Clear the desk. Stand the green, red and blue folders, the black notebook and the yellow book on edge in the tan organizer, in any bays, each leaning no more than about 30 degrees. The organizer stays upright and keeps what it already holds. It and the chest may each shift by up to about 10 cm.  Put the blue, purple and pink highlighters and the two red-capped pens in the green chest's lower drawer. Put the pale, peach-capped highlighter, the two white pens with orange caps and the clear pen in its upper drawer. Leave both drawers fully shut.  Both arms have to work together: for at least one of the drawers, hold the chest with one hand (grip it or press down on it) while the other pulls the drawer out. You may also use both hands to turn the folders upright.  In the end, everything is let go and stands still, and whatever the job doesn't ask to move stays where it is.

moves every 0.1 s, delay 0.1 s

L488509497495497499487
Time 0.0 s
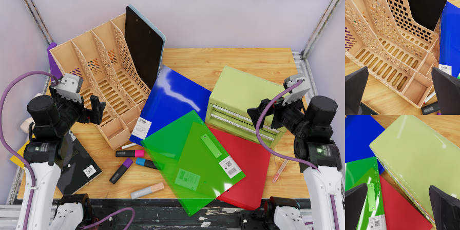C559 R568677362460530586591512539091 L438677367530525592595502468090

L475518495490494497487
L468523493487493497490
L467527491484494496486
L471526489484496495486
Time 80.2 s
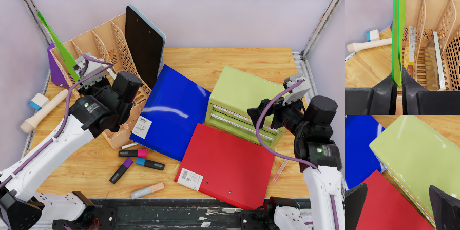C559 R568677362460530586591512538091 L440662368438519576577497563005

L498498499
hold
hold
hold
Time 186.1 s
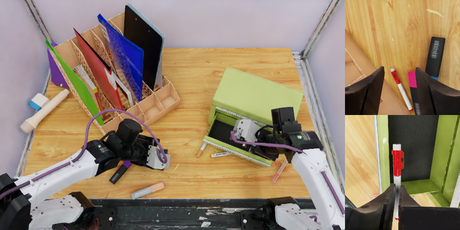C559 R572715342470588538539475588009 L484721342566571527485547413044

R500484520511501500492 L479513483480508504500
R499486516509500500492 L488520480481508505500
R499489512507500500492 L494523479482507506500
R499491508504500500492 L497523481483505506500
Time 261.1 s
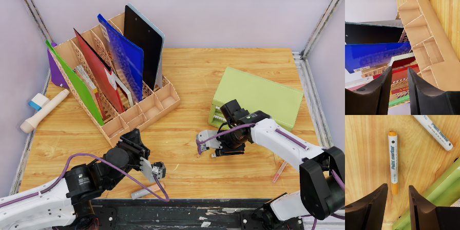C559 R549731349472595510485485598032 L475695345550536578489593464023

hold
R499509500497500498500
R498516499493500496500
R498521499491500495500
R499518500492501495500
R496511503495501497500
R495505506498501498500
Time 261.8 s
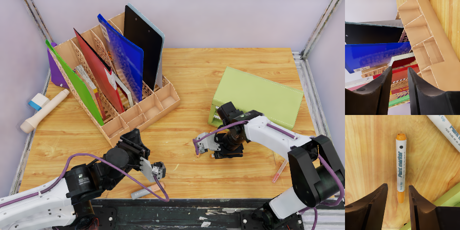C559 R550738347476597501485495599032 L475695345550536578489593464023

R494505507498500498500
R494503508
R493503508499500498500
R493503508499500498500
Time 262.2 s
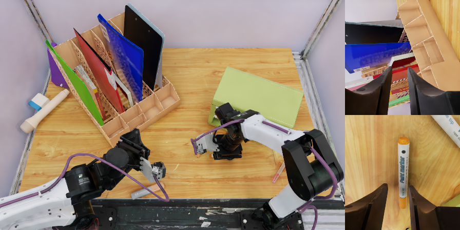C559 R550741346478598497485499599032 L475695345550536578489593464023

R493504508498500498500
R495502507
R495500507
R496498506
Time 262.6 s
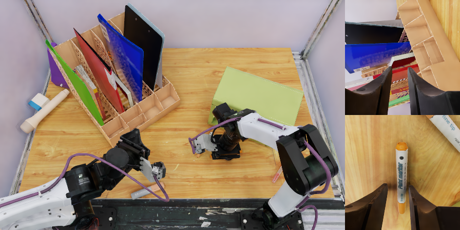C559 R550743347479598495485502599032 L475695345550536578489593464023

R496498506
R496498506
R496498506
R497498505
R498498502
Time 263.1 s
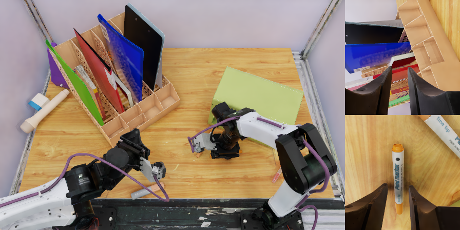C559 R549743348479598495485502599032 L475695345550536578489593464023

hold
hold
R502499499
R502499500
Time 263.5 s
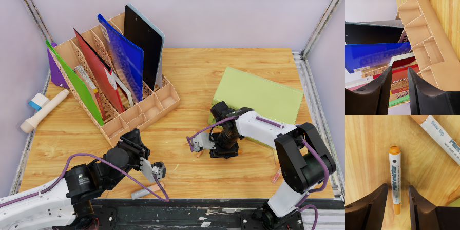C559 R548743348479598496485501599032 L475695345550536578489593464023

hold
R501500500500500499468
R501500499500500499468
R501500499500500500480
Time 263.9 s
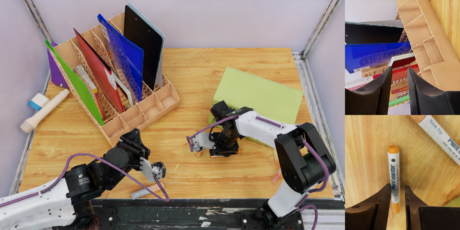C559 R548743349480598496485501599017 L475695345550536578489593464023

R500500499500500500489
R500500499500500500489
R500500499500500500489
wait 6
R502485500505500503490
R503471501511500506490
R504466501512500507490
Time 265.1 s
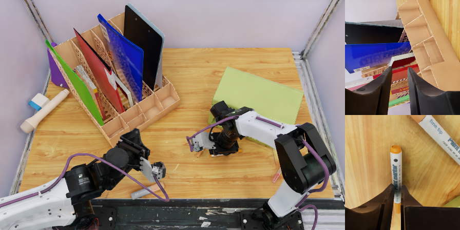C559 R548741349479598498485499599012 L475695345550536578489593464023

R507462501511501507490 L515502502503500499539
R510467500507502505490 L530503505505500498539
R511469500504503504490 L543503507507500497528
R509473501503502503490 L537504506506500498500
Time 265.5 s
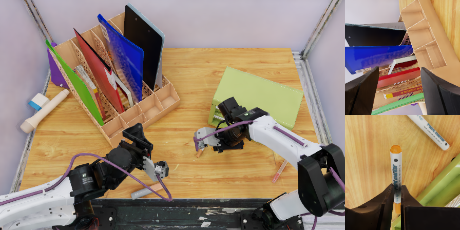C559 R549729349473596510487487598012 L479696346551535579489593466060

R507465505504503504490 L535496507509499494530
R506460508504503505490 L536485508511498490530
R508454509504504505490 L544486509512498489521
R506461507503503505490 L537488507510499492500
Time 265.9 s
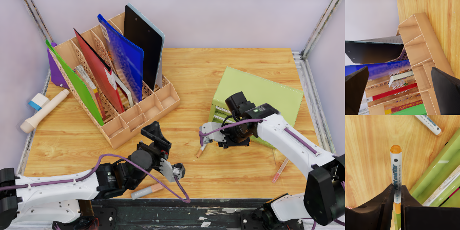C559 R552720350472595514492484598012 L491702348551534579486594469090

R506461505502503506490 L538482508511499490500
R507462503501503506490 L540477509511499488500
R508456505502504507490 L547481509512499489500
R506462505503503507490 L538486506510499491500
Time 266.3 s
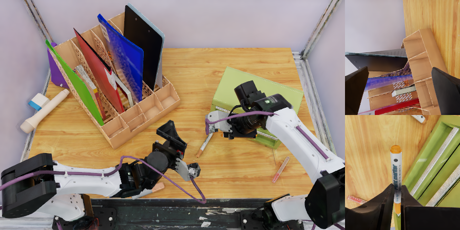C559 R555709353471594517498481598012 L503703350553526581489596475090

R507461504504503508490 L537487505510499492500
R508461503503503509490 L538485506510499491500
R510456505504504510490 L545485507510499491500
R507461505505503509490 L537489505508499493500
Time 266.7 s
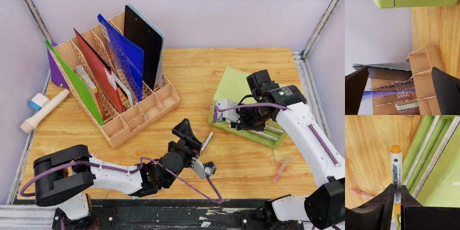C559 R558700354468592521504480598012 L513703353554520582492598481090

R507464504505502510490 L535491503509500493500
R509464504504503511490 L537490503509500493500
R512458507506504513490 L544492504510500493500
R509463507506503511490 L536494503508500495500
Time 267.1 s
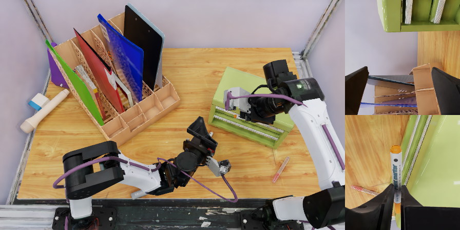C559 R563688356462588528514476596012 L527704356556511582497599489090

R508473509505502509490 L535494502508500495500
R509481511503503507490 L536493502508499494500
R513481516504504507490 L544493503509500493500
R512484517504504506490 L536497501507500495500
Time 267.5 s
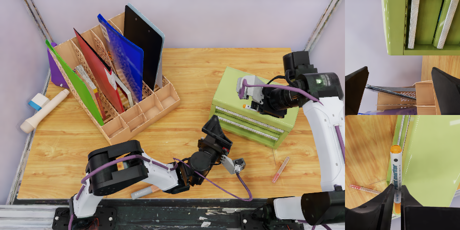C559 R567679358459585534522473594012 L540704358556503582501600496090

R514493520504505504490 L534499500507500497500
R516500523503505501490 L536498501508500497500
R519504528503507499490 L542496502508500495500
R518503529504506499490 L536500500507500497500
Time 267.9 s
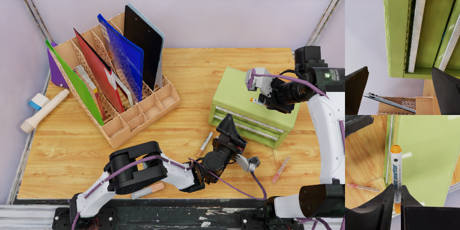C559 R572678362460584537529474592012 L552705361557495582505600502090

R520503531505507497490 L521501496505500499500
R520501529506507496490 L509498495503500500500
R519502529506507496490 L503495494
R518501527506507496490 L502495494
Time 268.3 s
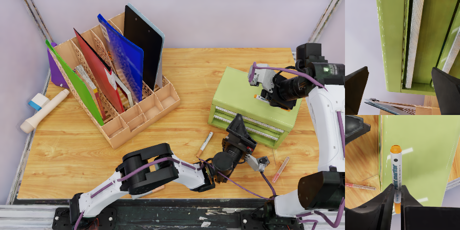C559 R577682367464586538534474591012 L558706362557492582505600506090

R516501525506506496490 L502495494
R515500522505505497490 L502495494
R514500520505505497490 L502495495
R513501519504505498490 L501497497
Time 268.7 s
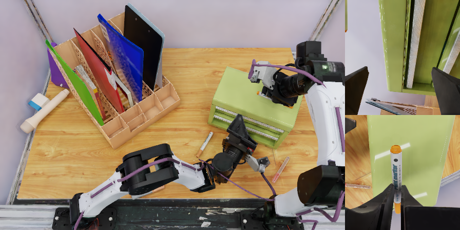C559 R580683371469586540537472589012 L558706361557491582506600507090

R512500519505504498490 L500498499
R512501519505504498490
R511500517505504498490
R509499515504503499490
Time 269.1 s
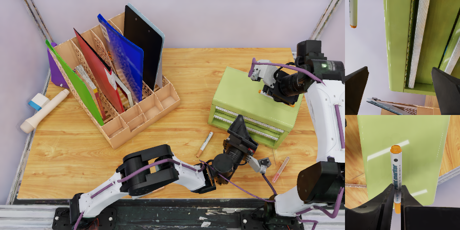C559 R582684372471587541538471588012 L559705360557490582507599508090

R507499513503502499490
R506500512503502500490
R506498511504502500490
R505497511504502500490
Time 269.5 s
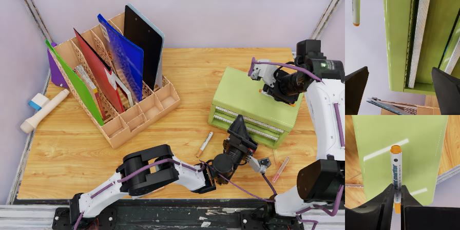C559 R583685374473587541539471587012 L559705360557490582507599508090

R505497510504501500490
R502498507
R501499505
R500499502
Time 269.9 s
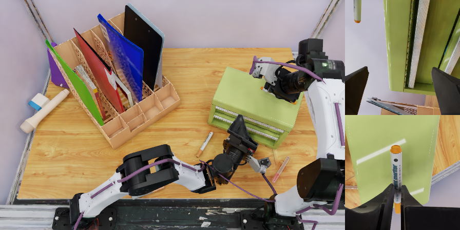C559 R584684376474586544540468586012 L559705360557490582507599508090

hold
hold
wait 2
R499510500 L505502509501500499500
R499520500 L509504518502500498500
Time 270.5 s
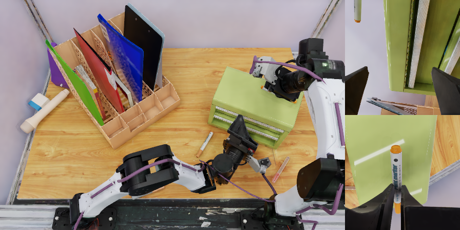C559 R584684376474585545540467585012 L559705360557490582507599508090

R499525500499498500490 L512505524503499498500
R499525497 L511509528503499499500
R499515498 L508506526
R499512498 L507502520503501500500
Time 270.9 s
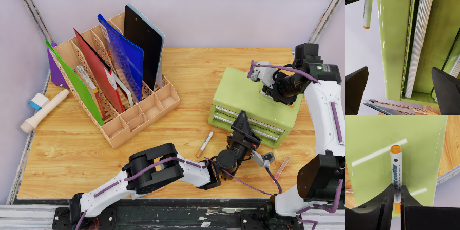C559 R584690377474586543540469586012 L562706364555487582510599509090

R499514496 L506500511502502501500
R498518495 L506501505502503502500
R498517495 L504496502501502502500
R498515494 L503492502501502502500
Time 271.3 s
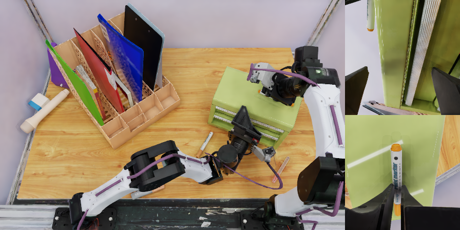C559 R584691378474584547540465585012 L563705369554484583511599511090

R498512493497499501490 L502488502
R498511493497499501490 L502488502
R498511493497499501490 L502484502
R498510492497499501490 L501480502
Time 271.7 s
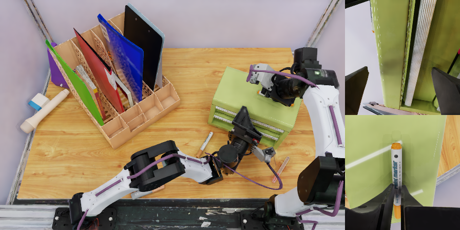C559 R584693378474584547539465585012 L563705369555486582510599511090

R498507492497500501490 L501476502
R498506492497500501490 L501472502
R498506493496500501490 L500468502
R498505493496500501490 L500465502
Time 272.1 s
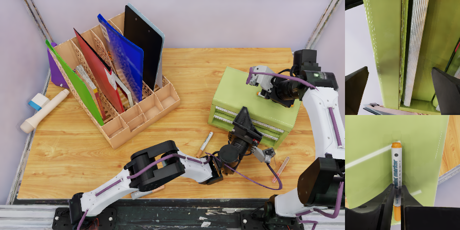C559 R584693378474584548538464585012 L564706369555488583507599510090

R499505494496500501490 L500466502501501497500
R499505494496500501490 L500469502501501498500
R499505495496500501490 L500473502
R499504495497500501490 L499476502501501498500
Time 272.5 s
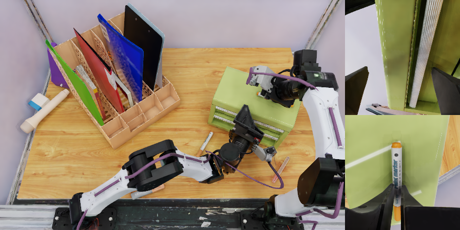C559 R584694378474584548538464585012 L564704369555488583507599510090

R499504495497500501490 L499476502502501497500
R499504495497501501490 L499475502502501497500
R499504495497500501490 L499476502502501497500
R499504496497500500490 L499482502501501498500
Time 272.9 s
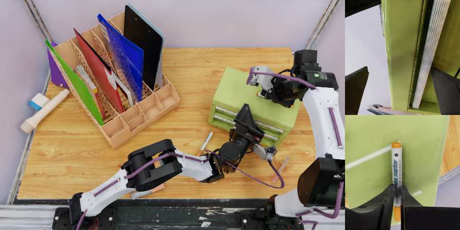C559 R584694378473584548539464585012 L564701369555487582507599510091

R499504496497500500490 L499489502
R499504496497501500490 L499489501501501497500
R499504496497501500490 L498489501502500496500
R499504496497501500490 L498490501502500496500
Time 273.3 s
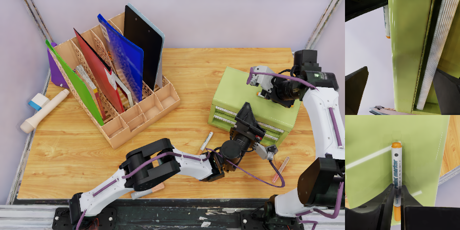C559 R584694378473584548539464585012 L564700369556489582506599510091

R500504496497501500490 L498490501502500496500
R501504496497501500490 L498490501501500496500
R501504496497501500490 L496490495501500496500
R500504496497501500490 L493490489500500497500
R500504496497501500490 L489492480499500498500
R500504496497501500490 L485493471498500498500
R500504496497501500490 L482494464497499498500
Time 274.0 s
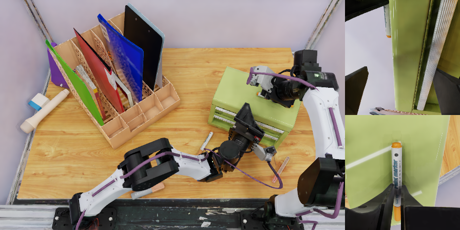C559 R584694378473584548539464585012 L563700368558490581505599509091

R500504496497501500490 L480494460496497499500
R500504496497501500490 L480495460496496498500
R500504496497501500490 L481495464496495498500
R500504496497501500490 L483496469497496498500
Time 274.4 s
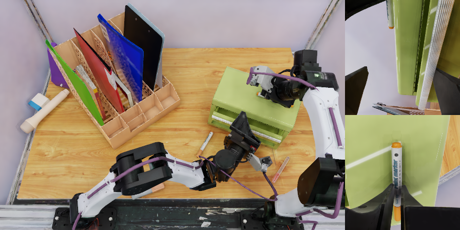C559 R584694378473584547539464585012 L559700359559494580502600506091

R500504496497501500490 L487495477498496497500
R500504496497501500490 L489496480498496497500
R500504496497501500490 L490496482498496497500
R500504496497501500490 L489496481498496497500
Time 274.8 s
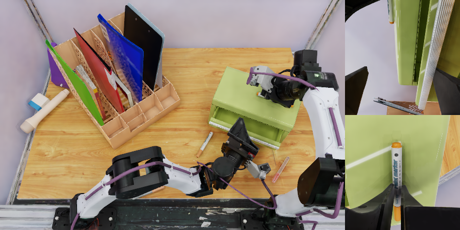C559 R584694378473584547539464585012 L557700354559496581501600504091

R500504496497501500490 L489496480498497498500
R500504496497501500490 L490496481498497498500
R500504496497501500490 L490497482498497498500
R500504496497501500490 L490497482498497498500
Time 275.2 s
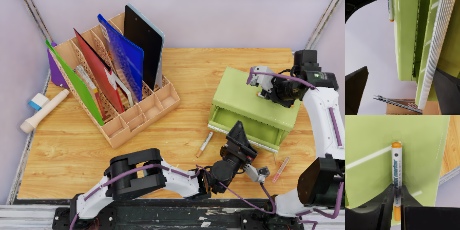C559 R584694378473584547539464585012 L555701351559497581501600503091

R500504496497501500490 L491497484498497498500
R500504496497501500490 L492497487499496498500
R500504496497501500490 L494497489499496498500
R501504496497501500490 L494497490499497498500
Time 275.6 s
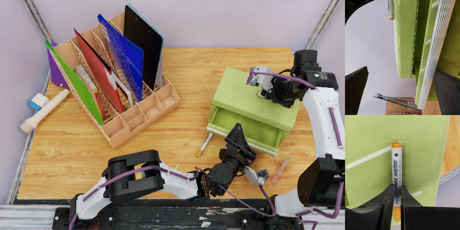C559 R584694378473584547539464585012 L554701349559498581500600502091

R500504496497501500490 L494496491499497498500
R500504496497501500490 L494496491499497498500
R500504496497501500490 L495497492500497498500
R500504496497501500490 L496497494
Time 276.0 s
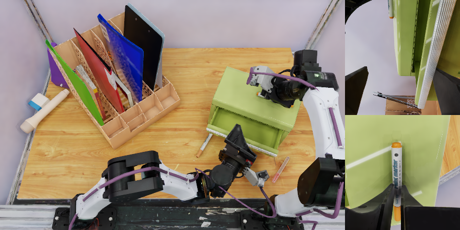C559 R584694378473584547539464585012 L554701347558498582501600502091

R500504496497501500490 L498496498
R500504496497501500490 L499496500
R500504496497501500490 L500496501
R500504496497501500490 L500496501
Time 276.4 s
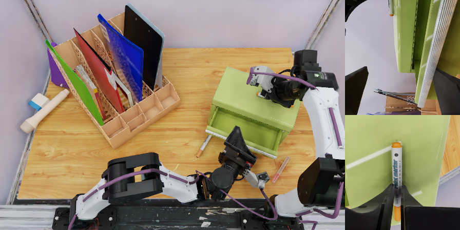C559 R584694378473584547539464585012 L553701346556498583501600502091

R500497496497501500490 L500506501
R500492496497501500490 L500513501
R501487496497501500490 L500519501
R501484499 L501522502
R502479506 L502522502
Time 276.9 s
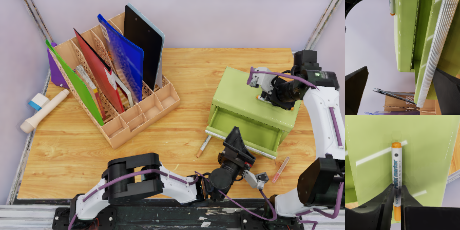C559 R584694375472586543539469587012 L552701346556497583502600502091

R502475510505501499490 L503522502
R503472514507501498490 L503522502
R503470517509500498490 L503522502500500503500
R503469518510500498490 L504522502500501503500
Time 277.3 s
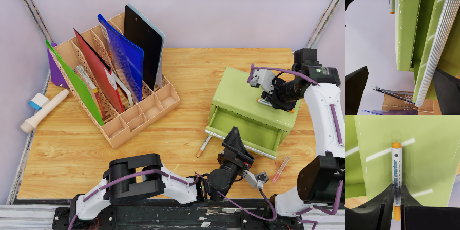C559 R583693372471588537539476589012 L552701346556495583505600502091

R503470518510500498490 L504522502500501504500
R503473518510500498490 L504521502500501504500
R503475518510500498490 L505521500499501506500
R503478518510500498490 L505521500499501507500
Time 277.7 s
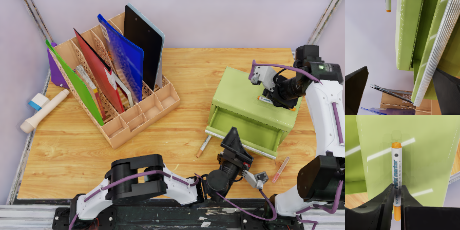C559 R583690372471589537539476589012 L552701346555492583510599503091

R503479519511500498490 L506520499499502509500
R503479519511500498490 L505520500499501509500
R503478520511500498490 L504519499499501509500
R503480519511500498490 L503517500498501509500
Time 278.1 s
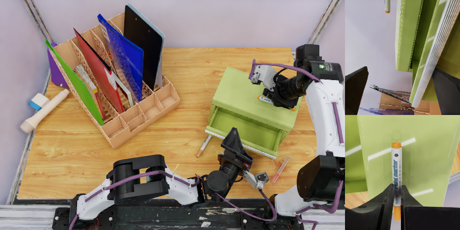C559 R583689372471588537539476589012 L552702346555491583510599503091

R502485515509500498490 L502514500499501508500
R502494509505500498490 L501510500499500506500
R501497504 L500507500499500504500
R502499502 L499504500
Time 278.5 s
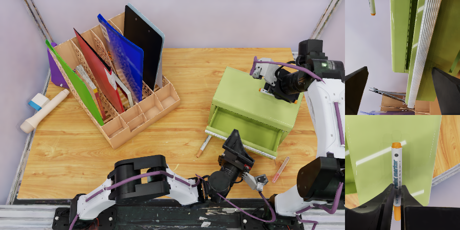C559 R584685376472586544539469587012 L553704346556495582505600503091

R502499500 L499503501
R502500499
hold
hold
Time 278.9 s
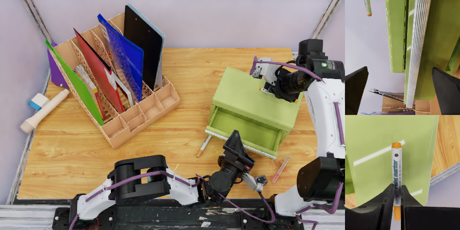C559 R584685376473585545539468586012 L553706346557497582502600502091

hold
hold
hold
hold
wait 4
